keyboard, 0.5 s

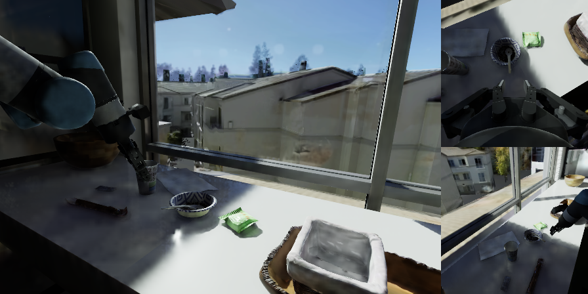R -198 207 595, 35 91 22, 53 0 -85, 45. Camera 380, 0 22 98, 100 -2 0

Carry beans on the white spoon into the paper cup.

> d6 f33 w19 i3 q3 l4
